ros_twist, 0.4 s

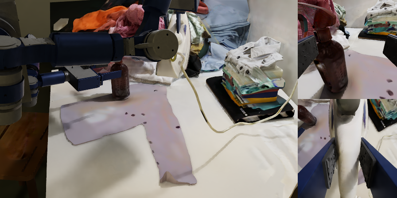R 531 -89 393, 28 31 -91, 73 -68 -1, 26. L 429 170 162, 98 14 -12, 13 -99 -5, 86. Camera -62 -1105 842, 39 77 -51, 89 -45 0

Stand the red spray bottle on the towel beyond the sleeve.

right_twist: {linear: {x: 0.000, y: 0.000, z: 0.000}, angular: {x: 0.00, y: 0.00, z: 0.00}}
right_gripper: {position: 0.000}
left_twist: {linear: {x: -0.059, y: 0.093, z: -0.068}, angular: {x: -0.13, y: 0.13, z: 0.20}}
left_gripper: {position: 0.086}
